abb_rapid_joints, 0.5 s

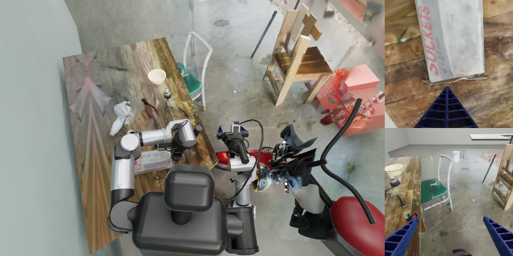R joints -24 -14 -8 -130 -17 70 -87, 534 -221 191, 96 14 -25, 15 -99 0, 103. L joints -99 36 -78 -82 92 101 -78, 376 94 69, -5 34 -94, 99 13 0, 0. Camera -119 -34 1185, 53 2 -85, 6 -100 2
T_ROB_R: MoveAbsJ [-23.6,-14.2,-8.4,-130.4,-16.6,70.3,-87.3], vmax, fine, tool0;
T_ROB_R: g_MoveTo 103.4;
T_ROB_L: MoveAbsJ [-99.4,35.5,-77.9,-82.5,92.1,101.0,-78.2], vmax, fine, tool0;
T_ROB_L: g_MoveTo 0.0;

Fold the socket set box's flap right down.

T_ROB_L: MoveAbsJ [-100.0,31.1,-84.4,-62.8,94.4,96.2,-70.8], vmax, fine, tool0;
